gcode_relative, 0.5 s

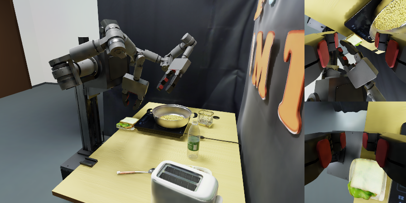R 116 103 107, -35 36 -86, 94 14 -33, 53. L 345 229 231, -37 -57 -73, 74 -66 15, 106. Camera 750 -1147 652, -32 88 -34, 94 34 0

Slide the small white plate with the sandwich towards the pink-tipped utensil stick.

T1 G91 G1 X5.2 Y-6.1 Z-29.2 A0.0 B0.1 C-0.5 S0.0
